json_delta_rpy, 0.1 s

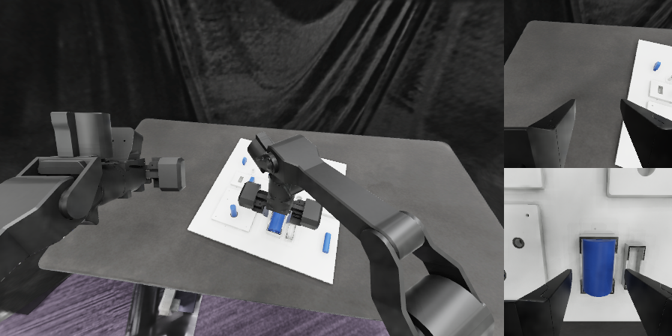R 389 -3 52, 5 -1 -100, -25 -97 0, 49. L 408 283 194, 75 6 -66, 8 -100 0, 43. Camera 131 31 555, 63 7 -77, 10 -99 -1

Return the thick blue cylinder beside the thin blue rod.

{"right": {"position": {"x": 0.3, "y": 0.1, "z": -3.9}, "rotation": {"roll": -0.4, "pitch": 0.0, "yaw": -0.2}, "grip": 0.46}}
